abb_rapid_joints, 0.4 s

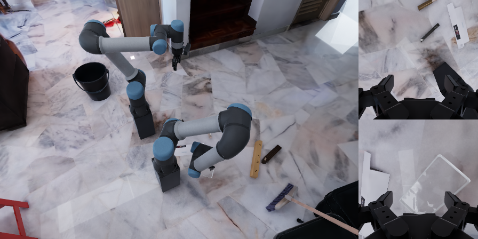R joints -222 -37 149 -193 -78 -38, 310 -283 112, 2 26 -97, -9 -96 -26, 85. L joints -204 -117 117 -89 -90 18, 325 254 608, -1 2 -100, -67 -74 0, 85. Camera -139 -738 1451, 26 54 -80, 90 -44 0
T_ROB_R: MoveAbsJ [-222.4,-36.7,149.2,-193.3,-78.2,-38.1], vmax, fine, tool0;
T_ROB_R: g_MoveTo 84.9;
T_ROB_L: MoveAbsJ [-203.6,-116.9,116.5,-88.5,-89.6,18.3], vmax, fine, tool0;
T_ROB_L: g_MoveTo 84.9;

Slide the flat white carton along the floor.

T_ROB_R: MoveAbsJ [-222.3,-27.7,145.4,-198.3,-78.1,-38.1], vmax, fine, tool0;
